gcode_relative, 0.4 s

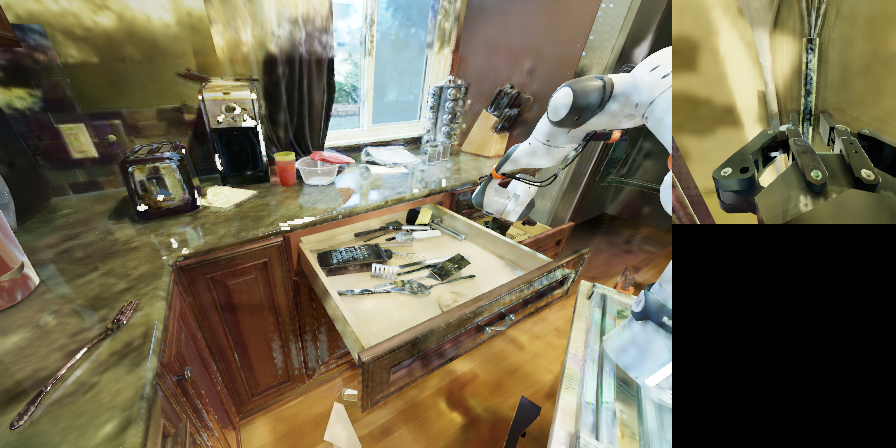R 387 -521 -296, 19 -14 -97, -81 53 -24, 30. Camera 205 602 336, 62 -62 -48, -72 -70 -3

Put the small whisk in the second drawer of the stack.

G91 G1 X-0.7 Y24.8 Z32.0 A0.0 B1.0 C2.2 S29.6
